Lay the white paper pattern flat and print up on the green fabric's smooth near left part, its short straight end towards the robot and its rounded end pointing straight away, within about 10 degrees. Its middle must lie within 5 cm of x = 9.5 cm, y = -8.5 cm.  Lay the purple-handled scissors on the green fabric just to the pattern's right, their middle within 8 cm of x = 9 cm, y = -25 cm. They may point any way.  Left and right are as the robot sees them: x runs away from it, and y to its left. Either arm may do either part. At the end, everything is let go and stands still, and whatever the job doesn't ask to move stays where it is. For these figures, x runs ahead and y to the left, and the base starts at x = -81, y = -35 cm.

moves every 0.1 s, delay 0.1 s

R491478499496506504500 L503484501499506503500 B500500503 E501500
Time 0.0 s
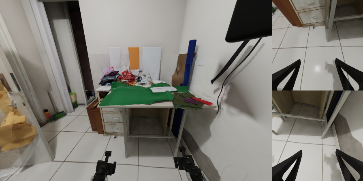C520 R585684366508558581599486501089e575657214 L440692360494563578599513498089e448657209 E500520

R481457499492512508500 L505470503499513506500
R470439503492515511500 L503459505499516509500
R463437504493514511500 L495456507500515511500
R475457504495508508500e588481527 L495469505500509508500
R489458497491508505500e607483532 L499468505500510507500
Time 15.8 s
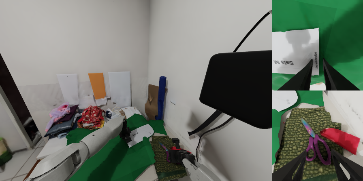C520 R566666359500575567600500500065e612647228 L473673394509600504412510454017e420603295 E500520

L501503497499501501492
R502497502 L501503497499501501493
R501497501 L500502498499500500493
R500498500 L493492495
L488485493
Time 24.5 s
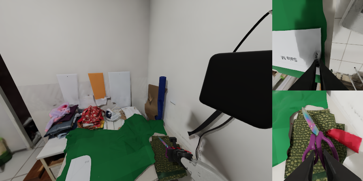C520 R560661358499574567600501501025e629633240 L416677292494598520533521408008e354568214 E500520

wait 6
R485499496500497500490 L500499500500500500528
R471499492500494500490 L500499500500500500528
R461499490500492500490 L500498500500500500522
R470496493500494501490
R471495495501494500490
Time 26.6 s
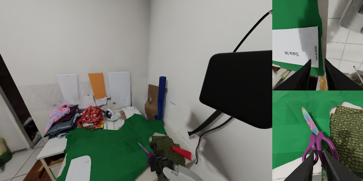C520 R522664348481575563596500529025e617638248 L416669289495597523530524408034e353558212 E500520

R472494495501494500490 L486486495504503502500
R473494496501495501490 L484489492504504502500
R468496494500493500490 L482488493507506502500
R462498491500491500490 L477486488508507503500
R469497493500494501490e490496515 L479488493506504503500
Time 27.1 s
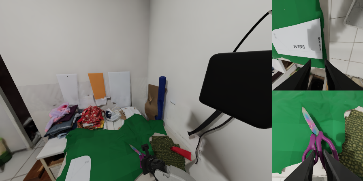C520 R507664344473575560592500540025e612638254 L408664286495594535522535409034e353542209 E500520

R472495494501494501490e491494516 L481488494506504503500
R470494496501493500490 L482488494508506502500
R465494496501493500490 L478486489508507503500
R470495495500494501490 L480488493505505503500e507469499
R468497491500493501490e488495516 L490493498502502502500e504483502
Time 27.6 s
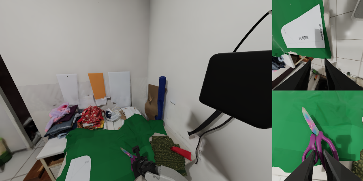C520 R492663340466575557587501550025e605638260 L398659282494589546513546412034e355528206 E500520

R467497491501493500490e487493519 L499498500
R464494495501492500490 L502498503
R472493498501495501490 L502497504
R471496495500493501490 L502497504
R467501491500491500490e486491519 L501498503
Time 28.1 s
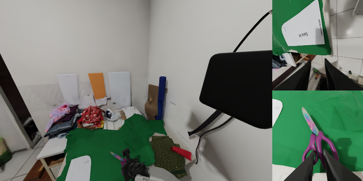C520 R480663337461574554582501558025e599637266 L398659282494589546512546412034e356525206 E500520

R462504490500490500490e484488523 L501498501
R473497496501493500490 L500498501
R480498499501497501490
R481505498
R487507497e492495508
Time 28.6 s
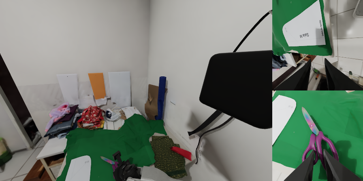C520 R468665334455574550575501566025e594634272 L398658282495589546512546412034e356525206 E500520

R488510494e495494508
R492509496
R494506504
R496505501
R495504498
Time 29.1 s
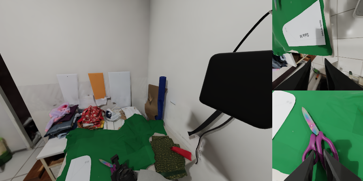C520 R464672333456575550575501566025e591634274 L398658282495589546512546412034e356525206 E500520

R495504497e498496504
R494505497e498496504
R496505499
R496504500
R495505499
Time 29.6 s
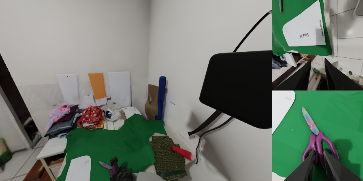C520 R463675332455575550575501566025e591634275 L398658282495589546512546412034e356525206 E500520

R496504498
R498503497
R499502497
hold
hold
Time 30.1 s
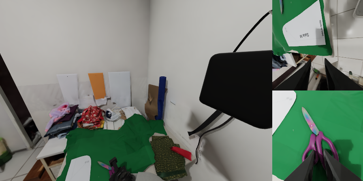C520 R462676332455574549575501566025e590634275 L398658282495589546512546412034e356525206 E500520

hold
hold
R500499500500500500514
R500499500500500500512
R500499500500500500511
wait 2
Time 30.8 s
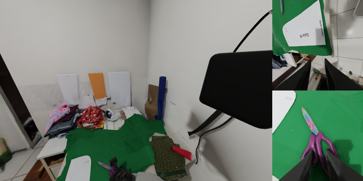C520 R462676332455574550575501566035e590634275 L398658282495589546512546412034e356525206 E500520

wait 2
R500487499
R501475499
R506465494
R510462488
R517462482
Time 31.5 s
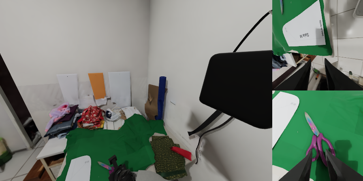C520 R463668330455574549575501567035e591633275 L398658282495589546512546412034e356525206 E500520

R520463479
R513477485
R505493493e507493503
R502501500e502494505
hold
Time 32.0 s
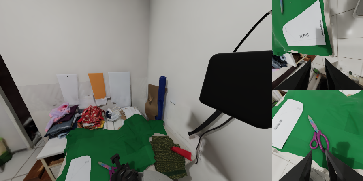C520 R468658323454575548574502567035e597632274 L398658282495589546512546412034e356525206 E500520

R502496504
R501497503
R501498501
hold
hold
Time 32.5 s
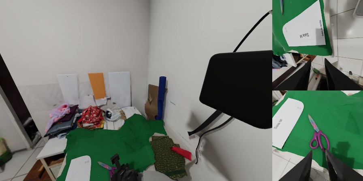C520 R468657324455574549574501567035e597632274 L398658282495589546512546412034e356525206 E500520

hold
R500498500
R500498500
hold
hold
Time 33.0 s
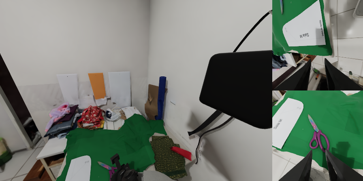C520 R468657324455574549574501567035e597632275 L398658282495589546512547412034e356525206 E500520

hold
hold
hold
hold
hold
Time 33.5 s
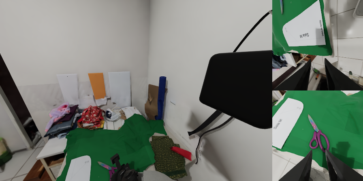C520 R468657324455574549574501567035e597632275 L398658282495589546512547412034e356525206 E500520

done
